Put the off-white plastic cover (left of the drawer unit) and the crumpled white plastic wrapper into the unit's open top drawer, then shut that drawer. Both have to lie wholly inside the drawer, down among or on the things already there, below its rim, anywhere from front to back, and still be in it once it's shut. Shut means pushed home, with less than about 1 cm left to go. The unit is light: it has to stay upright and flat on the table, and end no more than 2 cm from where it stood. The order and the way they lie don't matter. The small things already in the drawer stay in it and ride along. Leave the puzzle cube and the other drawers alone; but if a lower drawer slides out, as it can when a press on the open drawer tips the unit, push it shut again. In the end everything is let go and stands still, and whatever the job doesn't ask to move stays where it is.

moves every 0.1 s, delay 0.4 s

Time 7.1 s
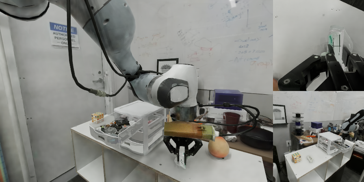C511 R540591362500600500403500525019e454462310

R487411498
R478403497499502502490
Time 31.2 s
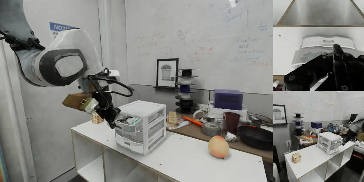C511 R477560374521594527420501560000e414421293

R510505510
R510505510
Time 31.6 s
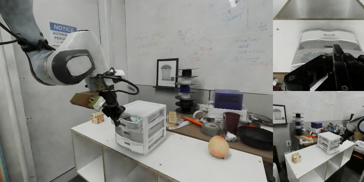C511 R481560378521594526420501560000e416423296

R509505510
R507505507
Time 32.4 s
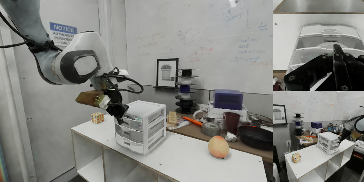C511 R483560382521594526420501560000e418424298

R503502501
R502500500
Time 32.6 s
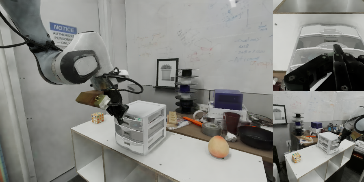C511 R483560382521594526420501560000e418424299

hold
hold
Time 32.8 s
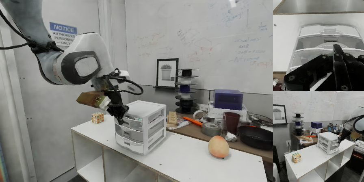C511 R484561382521594526421500561000e419425299

hold
hold
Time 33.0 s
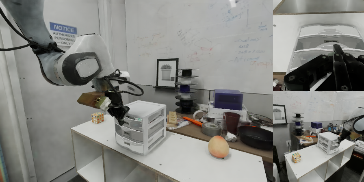C511 R484561383521594526421500562000e419425300

hold
hold
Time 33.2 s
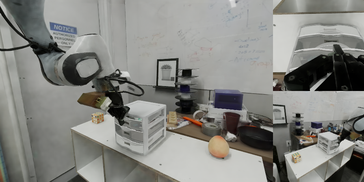C511 R484561383521594526421500561000e419425300

hold
hold
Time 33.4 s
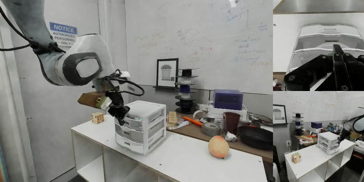C511 R484561383521594526421500561000e419425300

R491495490501500500540
R483492480501500500540
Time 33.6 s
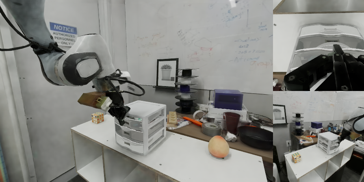C511 R484561383521594526421500561000e419425300

R474480468500500500540
R467469459500500500540
R467460461500500500540
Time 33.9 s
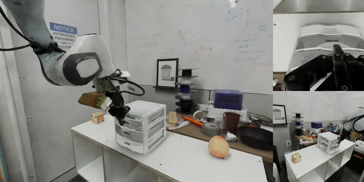C511 R484561383521594527421500561001e419425300

R470457463500499500540
R475464469499500501540
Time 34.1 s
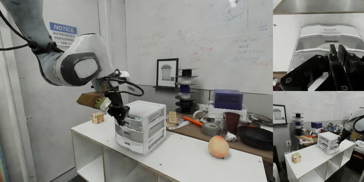C511 R483561381521594527421500561016e418424298

R479473474498500502540
R484484480498500502532
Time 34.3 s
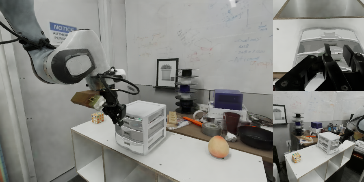C511 R480557377521594528421500561034e415422294

R488493485498500502524
R491499489498500502515
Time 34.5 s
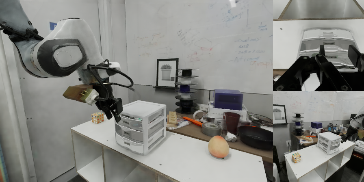C511 R477551374522593529421500561051e410418288

R492501491498500502506
R493502492498500502500
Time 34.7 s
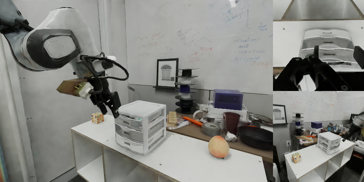C511 R475547371522593529421500561069e407416283

R495500494
R497499496
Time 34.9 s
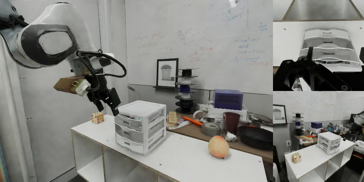C511 R474545370522593529420500561085e405416281

R498498498
hold
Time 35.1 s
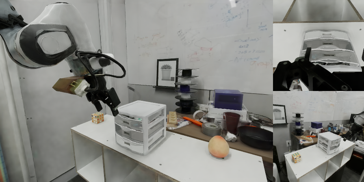C511 R474546369521593528420500561088e405416281

hold
hold
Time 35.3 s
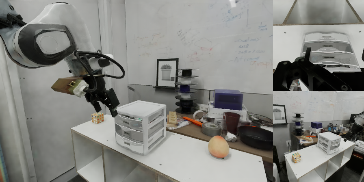C511 R473546368521594528420500561088e404416280

hold
hold
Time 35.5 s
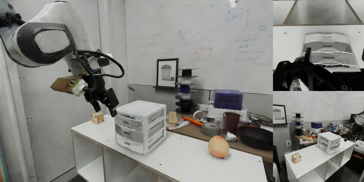C511 R473546368520594527420500561088e404415280

hold
hold
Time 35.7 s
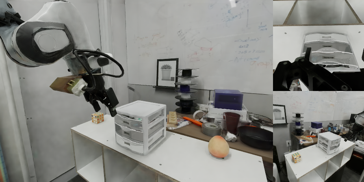C511 R473546367520594527420500561088e404415279

hold
hold
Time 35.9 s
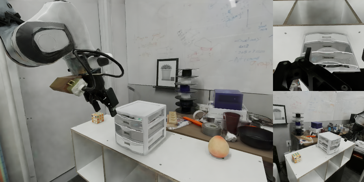C511 R473546367520594527420500561088e404415279

hold
hold
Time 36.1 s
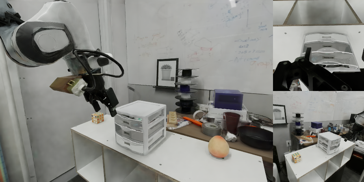C511 R473546367520594527420500561088e404415279

hold
hold
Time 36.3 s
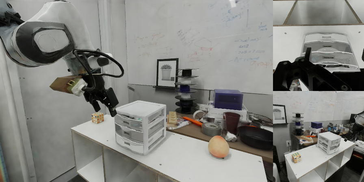C511 R473546367520594527420500561088e404415279

hold
hold
